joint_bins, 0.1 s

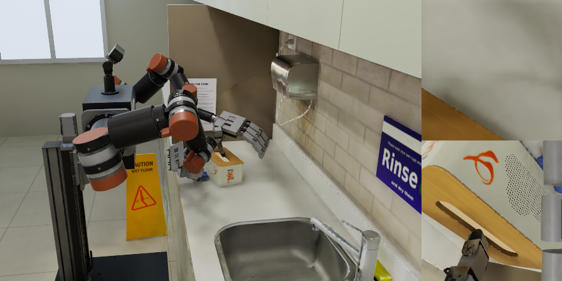R joints 16 82 112 90 36 53 139, 355 -98 97, 85 40 -33, 41 -91 -5, 15, tips -98 -71 132, -90 -97 126, -63 -111 120, -39 -128 118. L joints -46 111 -158 77 -49 -43 98, 537 31 120, 16 36 -92, 98 -15 11, 145, tips -103 35 147, -158 207 125, -126 221 127, -95 236 126. Camera 173 -1768 840, 13 93 -34, 99 -14 0

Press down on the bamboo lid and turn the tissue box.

116 122 137 138 145 119 112 45 128 129 129 127 126 130 127 126 130 127 126 130 130 126 133 122 129 139 129 254 128 127 128 128 128 128 128 128 128 128 128 128
